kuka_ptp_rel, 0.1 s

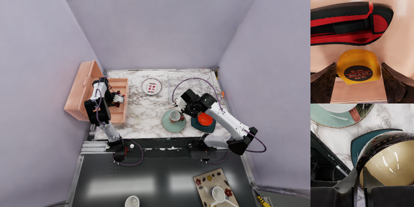R joints 41 69 74 -80 6 -23, 167 -198 200, 24 10 -96, 88 -45 18, 7. L joints 14 105 83 -70 6 110, 328 414 87, -2 -8 -100, -100 9 1, 69. Camera -167 41 950, 49 0 -87, -1 -100 0

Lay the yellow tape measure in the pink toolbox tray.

R: GRIP(0.0)
L: GRIP(79.6)
